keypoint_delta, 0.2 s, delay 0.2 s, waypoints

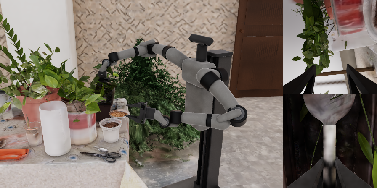R -256 636 1783, 1 95 -32, -100 0 -4, 16. L -67 568 1312, -99 -8 13, -11 97 -22, 49. Base. Camera 764, 0 34 94, 100 0 0

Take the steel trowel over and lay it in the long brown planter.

R500517494483505511515505513 L500500499499504500500495502 B500500500
